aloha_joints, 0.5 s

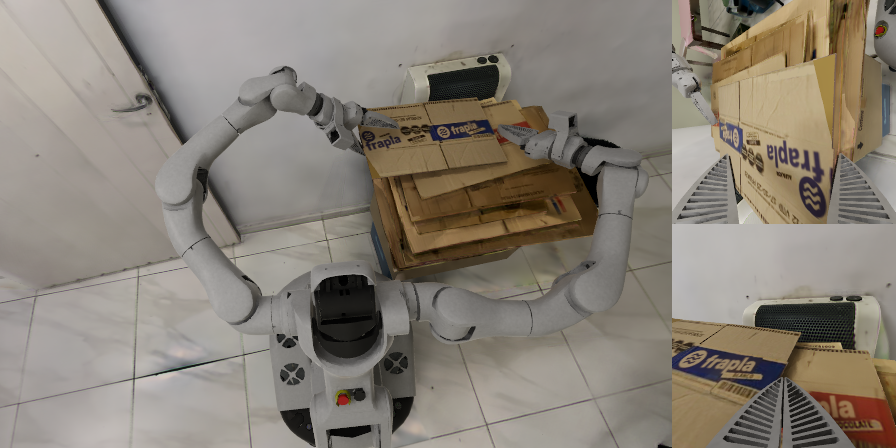R joints -154 -82 120 -74 70 -37 59, 523 -536 889, 79 45 -42, 44 -89 -13, 0. L joints -60 36 87 -88 -24 -29 -59, 489 -148 920, 7 -74 -67, -7 67 -74, 120. Camera -195 30 1735, 46 -3 -89, -8 -100 -1
[-1.041, 0.621, 1.517, -1.538, -0.424, -0.509, -1.033, 1.00, -2.689, -1.424, 2.094, -1.299, 1.220, -0.645, 1.026, 0.00]

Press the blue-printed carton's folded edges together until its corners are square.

[-1.041, 0.621, 1.517, -1.538, -0.424, -0.509, -1.033, 1.00, -2.692, -1.412, 2.065, -1.313, 1.242, -0.620, 1.008, 0.00]
